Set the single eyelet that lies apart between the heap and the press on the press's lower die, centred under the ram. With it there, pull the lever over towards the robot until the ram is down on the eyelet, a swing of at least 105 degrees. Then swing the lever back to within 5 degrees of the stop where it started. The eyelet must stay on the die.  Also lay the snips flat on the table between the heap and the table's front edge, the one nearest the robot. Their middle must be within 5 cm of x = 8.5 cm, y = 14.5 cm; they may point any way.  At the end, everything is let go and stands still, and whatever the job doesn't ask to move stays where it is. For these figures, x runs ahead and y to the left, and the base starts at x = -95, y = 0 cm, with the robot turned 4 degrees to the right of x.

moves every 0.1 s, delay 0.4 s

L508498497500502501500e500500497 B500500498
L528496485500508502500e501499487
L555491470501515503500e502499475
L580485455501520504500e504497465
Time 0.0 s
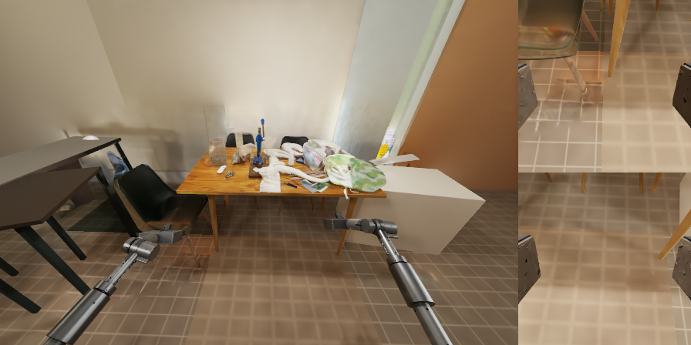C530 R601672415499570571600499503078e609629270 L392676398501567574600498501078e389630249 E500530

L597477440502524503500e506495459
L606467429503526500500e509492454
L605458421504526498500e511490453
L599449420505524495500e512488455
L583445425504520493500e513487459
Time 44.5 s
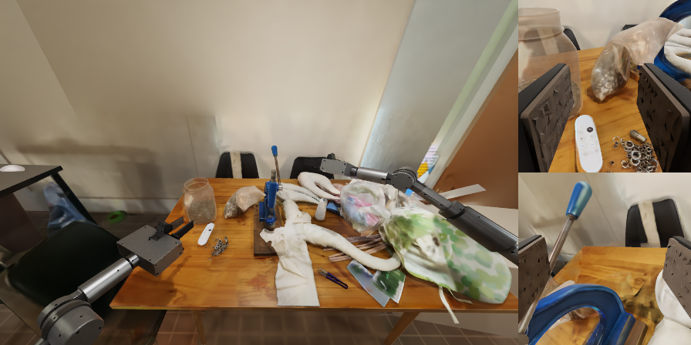C529 R554579407433520572572544555066e666591291 L440607353540517590591500459036e386610197 E500530

R499560445495491481500e483529465
R505557443495491480500e481528462
R510553442494491480500e479526460
R515547442494492482500e478523458
R518541443493492483500e477520457
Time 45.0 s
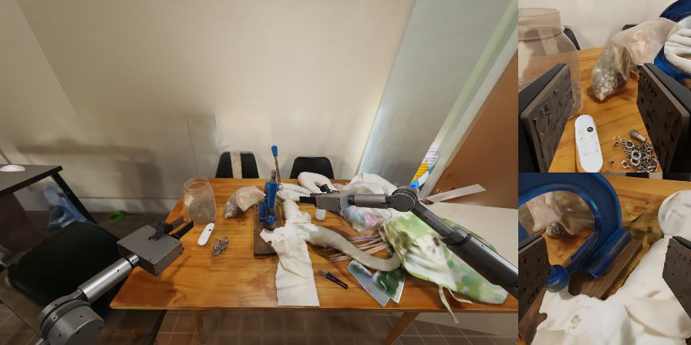C529 R550609383435547559574523563066e660604278 L440607353540517590591500459036e386610197 E500530

R520535446493493484500e477516461
R521528451493494487500e479512462
R520522457493495489500e481509467
R517516464494496491500e483506473
R513511473496497493500e488504480
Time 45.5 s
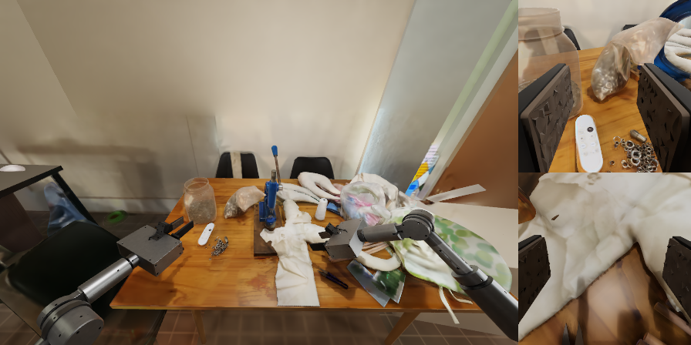C529 R557635352449575543567504574066e649617257 L440607353540517590591500459036e386610197 E500530

R507506484497499496500e493502488
R502502494e497500495
hold
hold
hold
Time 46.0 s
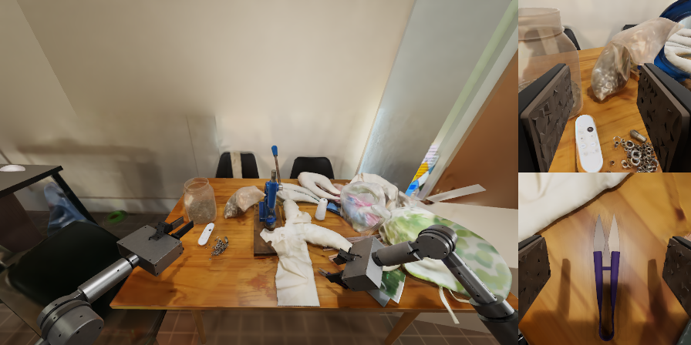C529 R567645333460586531561500579066e641621243 L440607353540517590591500459036e386610197 E500530

hold
R500504501500500500469
R500507501500500501469
R500507501500500501489
R500506501
R499505501
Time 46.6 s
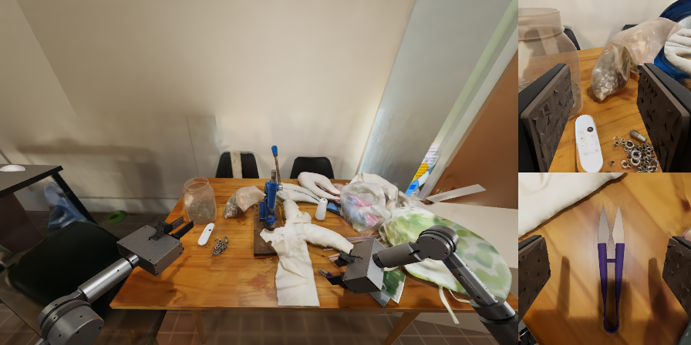C529 R567645333461587530561500579056e640621242 L440607353540517590591500459036e386610197 E500530

R499504500
R500504500
R500504501
R499504501
R500504501
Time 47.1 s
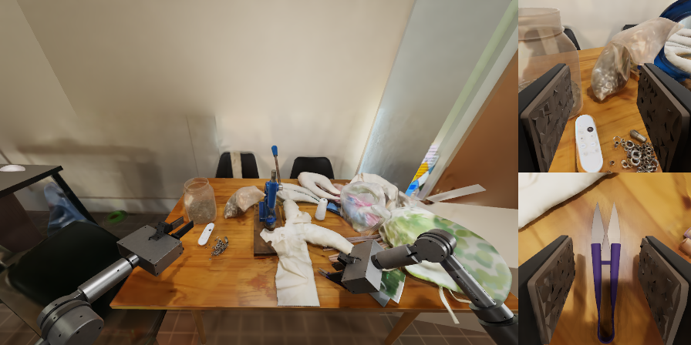C529 R567648334460586531561500579036e640621240 L440607353540517590591500459036e386610197 E500530

R500502500
R500502500
R500503501
R500504501
R499504500
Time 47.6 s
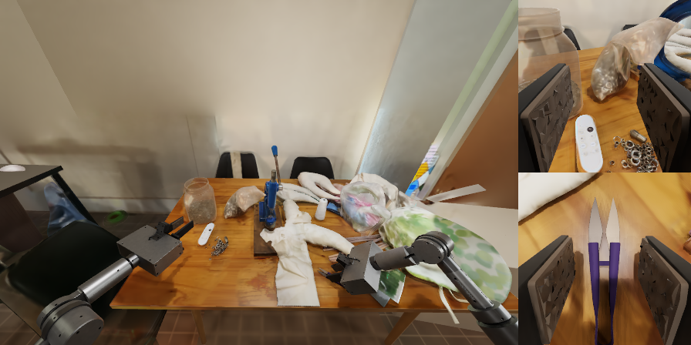C529 R567650334460586531561500579036e640621239 L440607353540517590591500459036e386610197 E500530

R499504500
R500503501
R500503501
hold
hold
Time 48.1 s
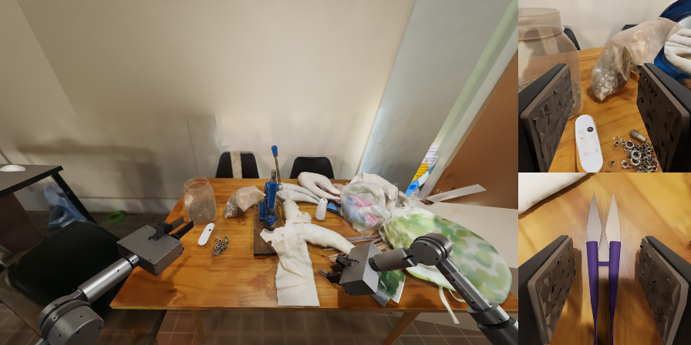C529 R567652334460586531561500579036e640621238 L440607353540517590591500459036e386610197 E500530

hold
hold
R500500500500500500463
R500500500500500500463
R500500500500500500484
R500500500500500500489
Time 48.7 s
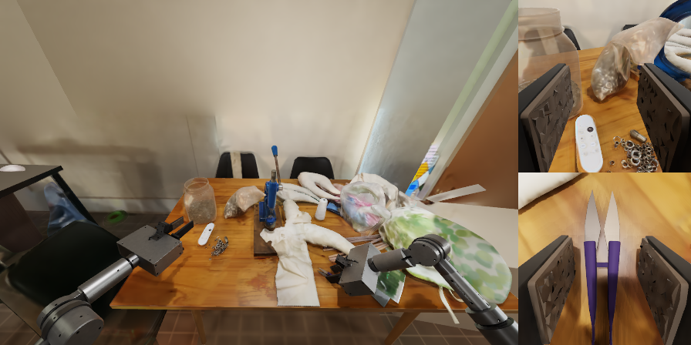C529 R567653335460586531561500579036e640621238 L440607353540517590591500459036e386610197 E500530

R500500500500500500489
R500500500500500500489
R500494500
R500488500
R500486500
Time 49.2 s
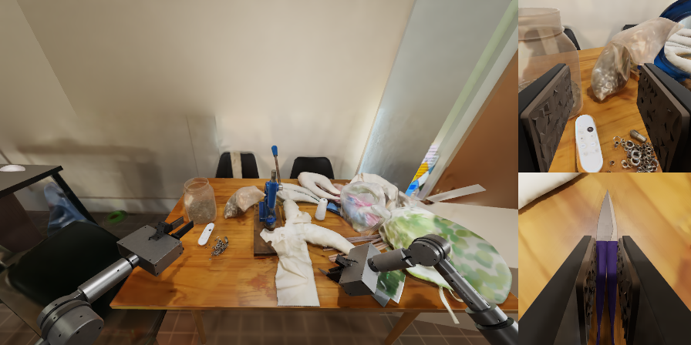C529 R567653335460586531561500579011e640621238 L440607353540517590591500459036e386610197 E500530

R500486500
R500486500
R500491501
R500492501
R500488500
R500486500
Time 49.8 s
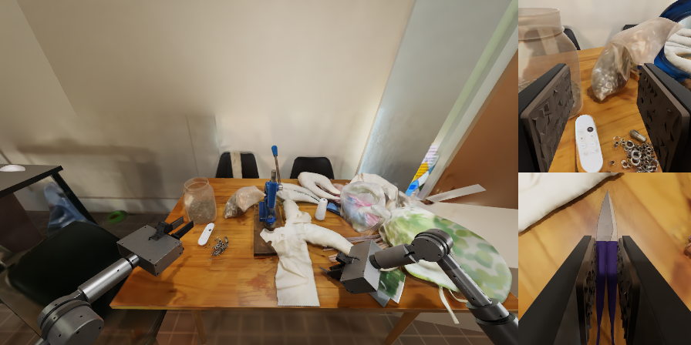C529 R566648334460587530561501579011e639621241 L440607353540517590591500459036e386610197 E500530

R500486500
R500485500
R500491501
R500498501
hold
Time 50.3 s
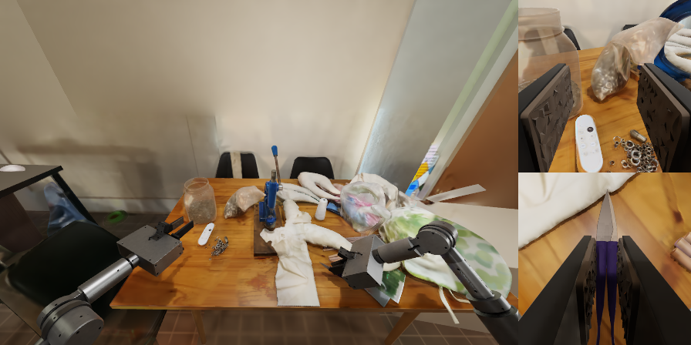C529 R566642334460587530561501579011e639622245 L440607353540517590591500459036e386610197 E500530

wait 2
R495500501e498501504
R481500505500498503490e494503512
R461500509499494506490e488506524
R443500511498492508490e482507536
R428498512498490509490e477506544
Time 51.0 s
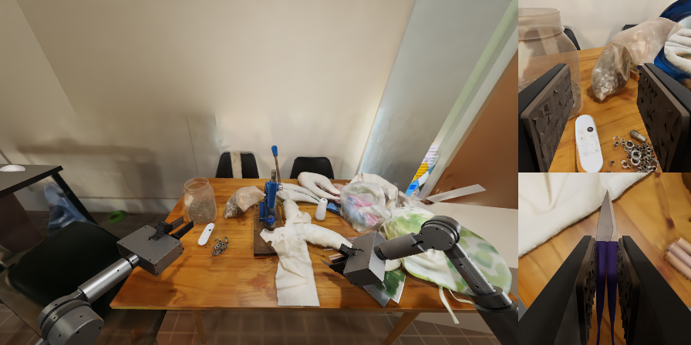C529 R566638334460586530561500579011e638622249 L440607353540517590591500459036e386610197 E500530

R416497508498487508490e471504551
R408496503498486507490e466500556
R405497497499485506490e463495559
R405498492499484503490e460489559
R410502487500485500490e456483560
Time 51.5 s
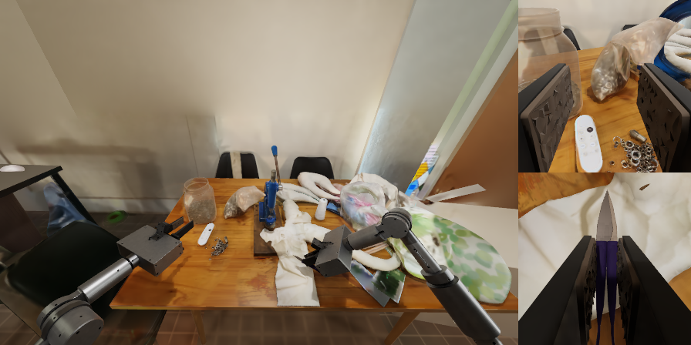C529 R539639339446582521549510587011e630624265 L440607353540517590591500459036e386610197 E500530

R418505485502486498490e456477555
R429509485503487495490e456473550
R440511489505489494490e458470544
R452511494506492494490e462470536
R463512499506494493490e466472529
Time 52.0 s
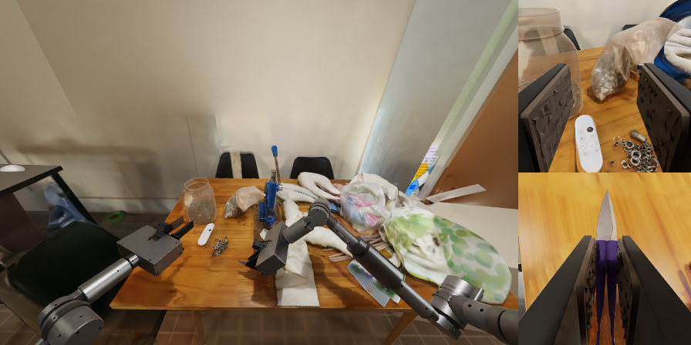C529 R489640335438579503523514596011e610619295 L440607353540517590591500459036e386610197 E500530

R472510502506495494490e472475522
R481506503505497496490e480481515
R489503503503498498490e489489508
R496501501e496496503
hold
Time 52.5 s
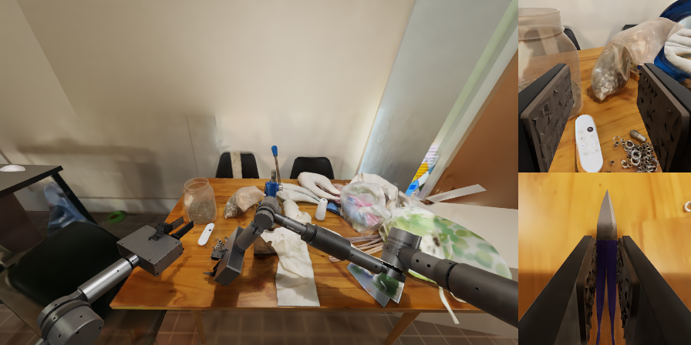C529 R462647332448585501509504600011e590605315 L440607353540517590591500459036e386610197 E500530

hold
hold
hold
R500502500
R500503500
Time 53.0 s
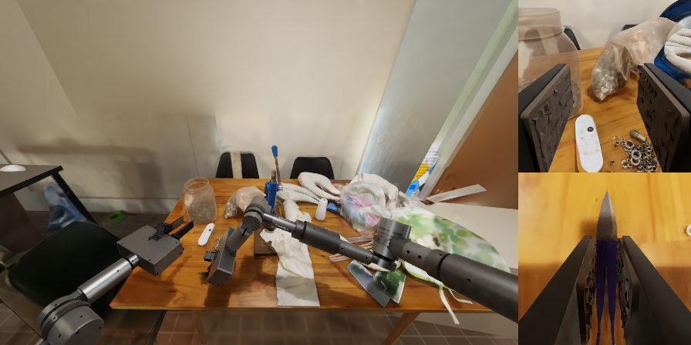C529 R458648333450586503507500600011e585601318 L440607353540517590591500459036e386610197 E500530

R500504500e495514484
R500504500e493518480
R500505498
R500504499
R500504500e495510486
R500502501e494512484
R499502498
R499503499
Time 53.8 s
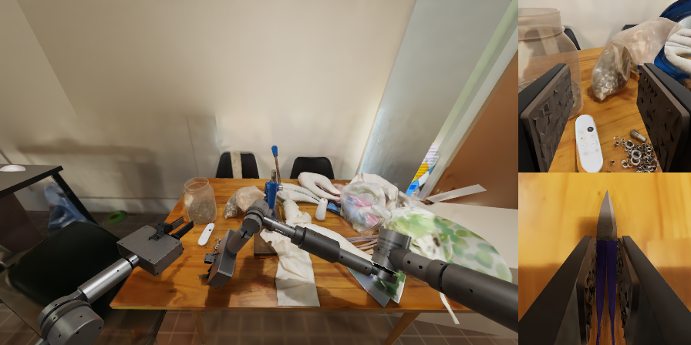C529 R459651332450587503506500600011e583606313 L440607353540517590591500459036e386610197 E500530

R500504500
R501503500e496509486
Re495508487
hold
hold
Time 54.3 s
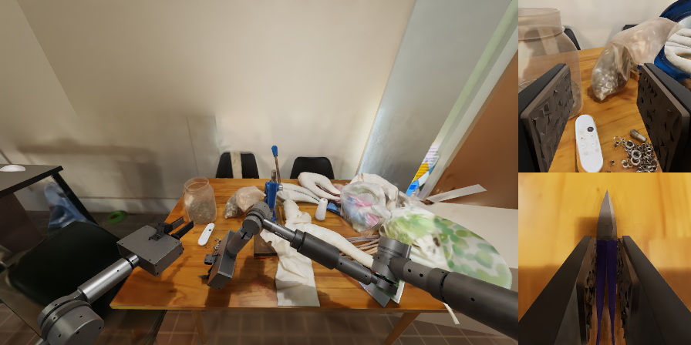C529 R458652332450587503506500600011e582609309 L440607353540517590591500459036e386610197 E500530

hold
R500500500500501500525
R500500500500501500525
R500500500500500500512
hold
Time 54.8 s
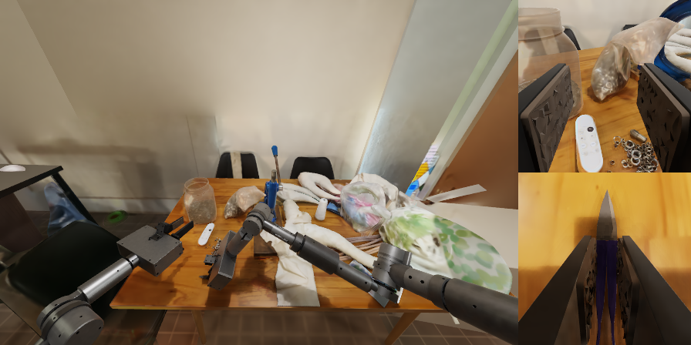C529 R458653332450586503506500600011e581611306 L440607353540517590591500459036e386610197 E500530

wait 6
R504484500e502497505
R517449500e506490515
R527425498e509485521
R526440499e508487517
R512475500e504494507
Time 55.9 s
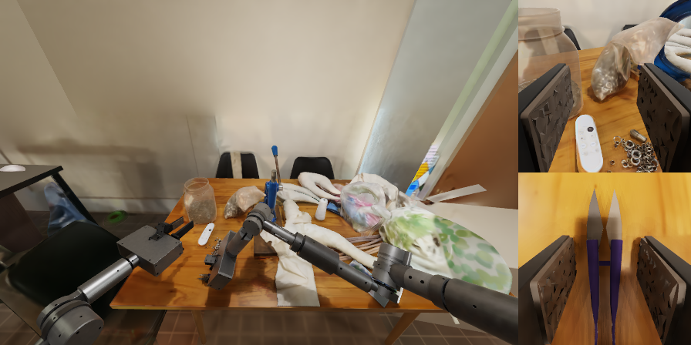C529 R459652332450587503506500600035e581611306 L440607353540517590591500459036e386610197 E500530

R502497500
hold
hold
hold
hold
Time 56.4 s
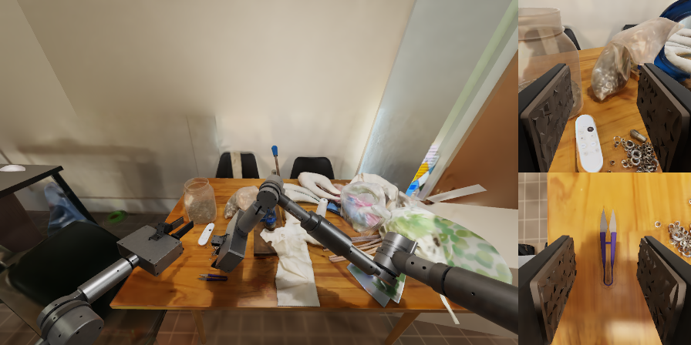C529 R468627331449586503506500600035e584606313 L440607353540517590591500459036e386610197 E500530

hold
hold
hold
hold
hold
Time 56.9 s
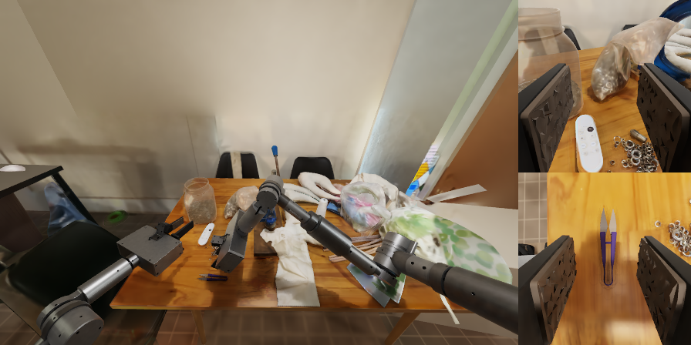C529 R468627331449586503506500600035e584606313 L440607353540517590591500459036e386610197 E500530

hold
hold
hold
hold
hold
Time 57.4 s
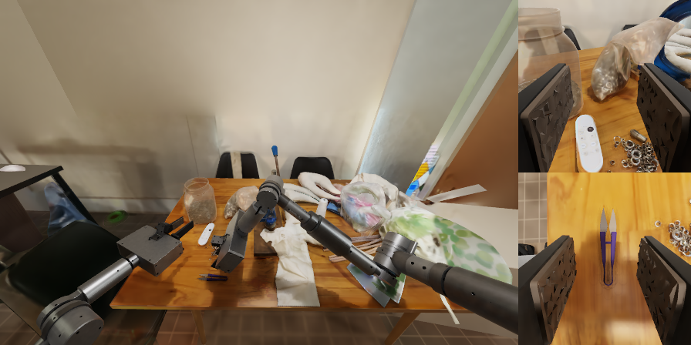C529 R468627331449586503506500600035e584606313 L440607353540517590591500459036e386610197 E500530

done
